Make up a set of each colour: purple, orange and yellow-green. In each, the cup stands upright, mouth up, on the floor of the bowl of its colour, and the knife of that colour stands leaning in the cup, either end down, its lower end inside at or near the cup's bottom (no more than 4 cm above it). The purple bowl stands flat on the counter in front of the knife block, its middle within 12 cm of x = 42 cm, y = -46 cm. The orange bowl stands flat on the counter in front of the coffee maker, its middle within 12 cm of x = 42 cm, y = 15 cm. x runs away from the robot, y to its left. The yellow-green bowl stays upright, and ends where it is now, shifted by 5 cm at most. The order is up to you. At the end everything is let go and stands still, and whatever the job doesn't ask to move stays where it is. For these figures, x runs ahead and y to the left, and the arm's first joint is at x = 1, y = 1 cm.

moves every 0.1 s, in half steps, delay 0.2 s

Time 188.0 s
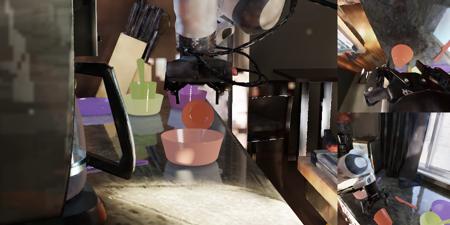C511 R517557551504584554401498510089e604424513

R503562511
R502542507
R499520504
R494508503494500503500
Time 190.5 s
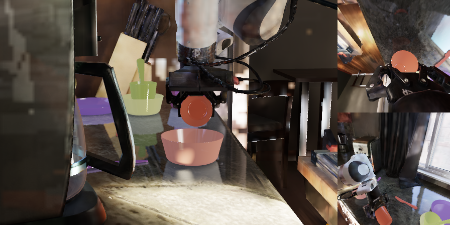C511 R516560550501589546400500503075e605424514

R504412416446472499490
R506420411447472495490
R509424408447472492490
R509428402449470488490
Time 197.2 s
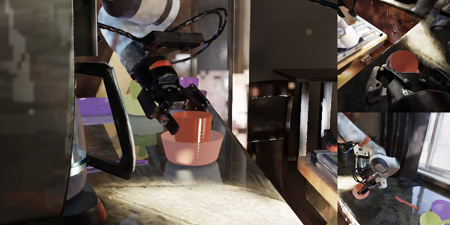C511 R514557482550563441426496433089e569438496

R501496499
R501496499
R501496499
R501496499
R501496499
R501496499
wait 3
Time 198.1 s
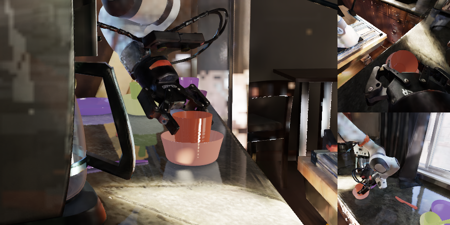C511 R514557482550563441426496433089e569438496

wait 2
R495484506
R488466513
R474428528503496500500
R462396541506494500500
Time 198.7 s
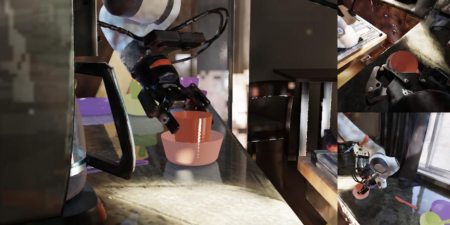C511 R514556482550563440426495433089e570437497

R458406537513480507500
R460432526519468512500
R465466511525460515500
R470490500528454517500
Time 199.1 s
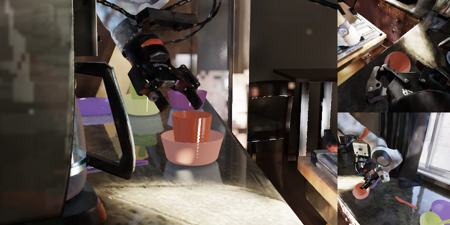C511 R507545485548568445430492429089e573435499

R466506496529452521460
R462512497526450524460
R457510499522450529461
R456508503521450530472
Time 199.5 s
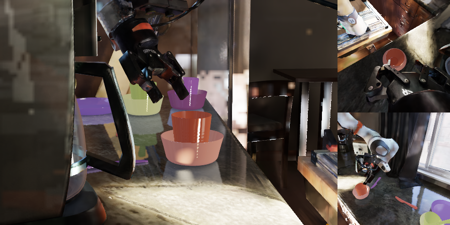C511 R503544483549579463447494416075e575434497

R453508503518450530482
R455506502517450532492
R453508501514450532500
R455512499514450532500
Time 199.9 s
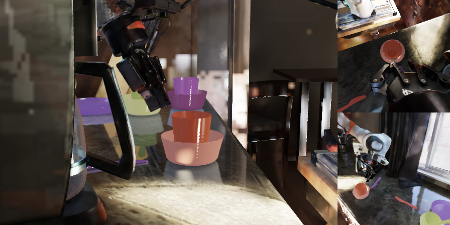C511 R496545481541589481468494405046e577434494

R456516498511450532500
R456518498508450532500
R455520496507450534500
R453522495506450532500
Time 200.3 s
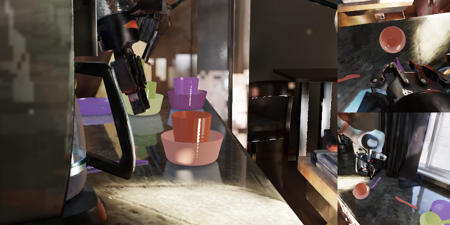C511 R487547479527596493491495401046e579433493

R450526492503450532500
R447530489503450532500
R440536488501450531500
R440538488501454528500
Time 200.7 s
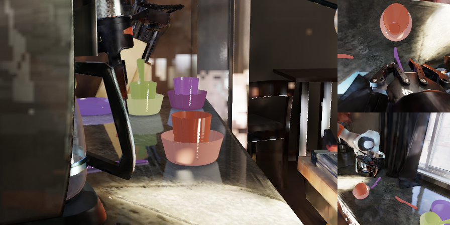C511 R478550475509600496514495401046e580433492

R452534494501464520500
R456538498502472513500
R457540499500478508500
R459540497500482506500
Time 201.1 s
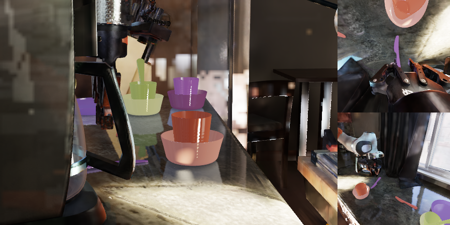C511 R471553473495600496532497405046e580433491

R462540497502486504500
R463536499503488503500
R464532497503490500500
R464530497503492500500
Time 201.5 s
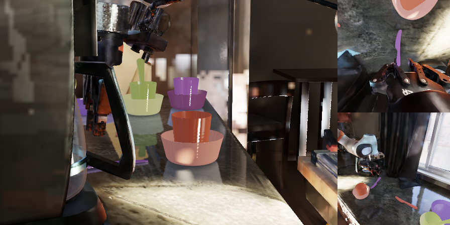C511 R468556472491599494537498407046e578434490

R464530497503492500500
R466532499503492500500
R467530500501492499500
R473528503503494497500
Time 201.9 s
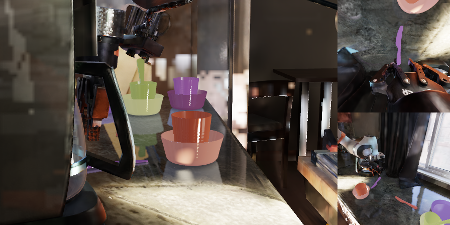C511 R465557470490599494539498408046e576436489

R478524504503494497500
R480522504503494497500
R483520504503494497500
R485520502503494497500
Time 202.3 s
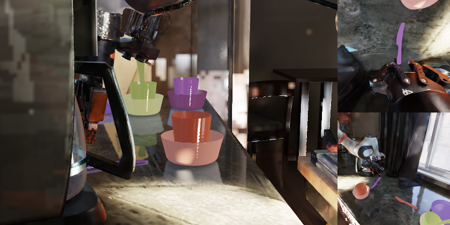C511 R464558470490599494540498408046e574437488

R486520503
R492516503
R497508500
hold
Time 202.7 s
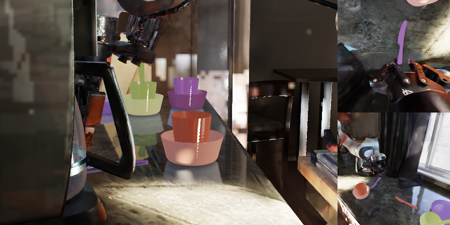C511 R462560471490599495542499409046e573438487

R504494498
R507492498
R507494501
R507496501
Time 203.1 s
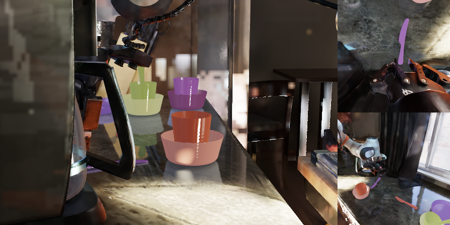C511 R461561471491599495542499409046e571439486

R507496501
R507496501
R506496500
R506496500
R509512502
R510526504
R510536507
R506532505
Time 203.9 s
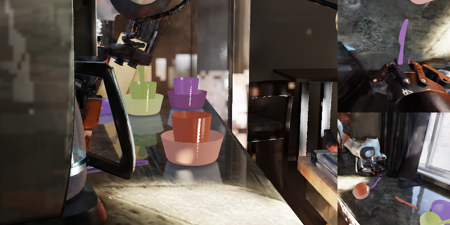C511 R462561471492600495542499409046e571439486

R499532504
R492532503
R489534500
R487538502502500507500
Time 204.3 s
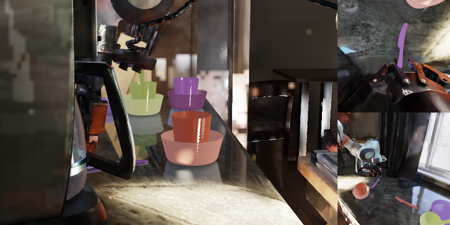C511 R464564471494600494542497409046e571440486

R486538503502500507500
R486540503502500507500
R485534505503500506500
R485528505503500506500
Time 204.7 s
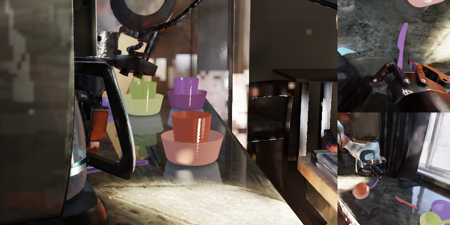C511 R464567471494600493542496409046e570440486

R485520502502500507500
R483516501502500507500
R483516501502500507500
R483516504502500507500
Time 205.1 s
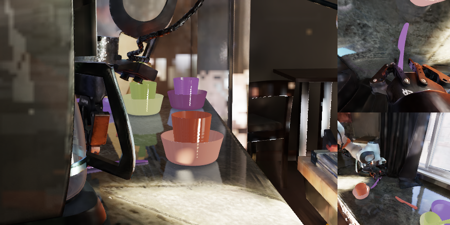C511 R464568471494600493542496409046e569441485

R486516503503500506500
R492512503502500504460
R496506502501500501460
R499500499500500500460
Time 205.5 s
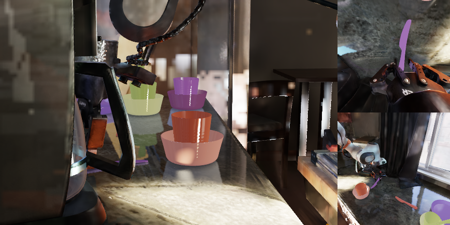C511 R463570471491599494542498409043e568442485

R501498499500500500468
R501498501500500500478
R501500501500500500484
R501500501500500500484
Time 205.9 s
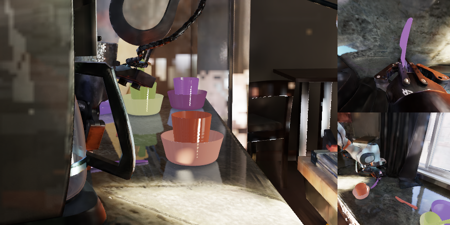C511 R462570471491599494542499409017e568442485

R501500501500500500484
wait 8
R501484501
R501468501
R501436525
R502402551500502500490
R505386583501504501490
R513382607500506500490
R523388619499510501490
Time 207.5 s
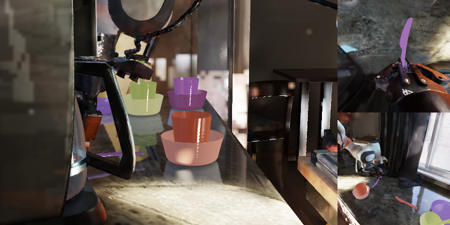C511 R459563476488599494540500409017e571439488

R529398622497512503490
R535404622499514504490
R536408617497516506490
R537418605499516507490
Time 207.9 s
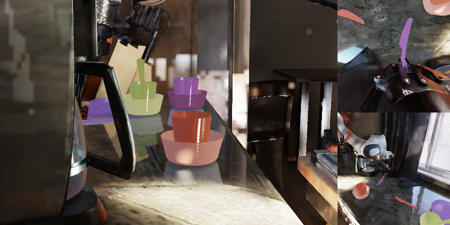C511 R459548495483598494534500406017e578433497

R536428593499518507490
R533436582499518507490
R530442577500520508490
R526444578500522511490
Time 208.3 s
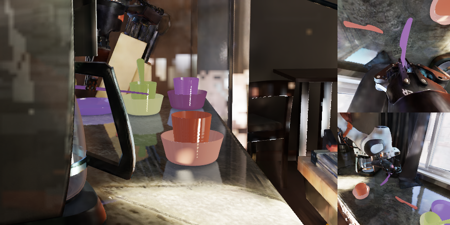C511 R461538512478597495526501403017e585429505

R525446580500522511490
R527446582501524514490
R528448585501526514490
R529448584501526514490
